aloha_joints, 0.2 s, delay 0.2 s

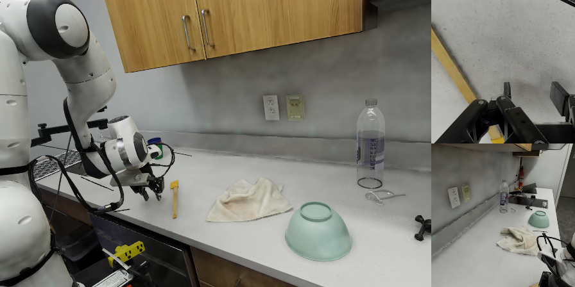R joints 9 15 29 -146 -33 171 28, 353 355 33, 14 16 -98, -67 74 3, 50. Camera 112 -544 506, 51 80 -32, 80 -57 -17
[0.165, 0.261, 0.512, -2.550, -0.582, 2.983, 0.491, 0.57]

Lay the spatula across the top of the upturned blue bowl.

[-0.085, 0.286, 0.682, -2.486, -0.451, 2.900, 0.036, 0.57]
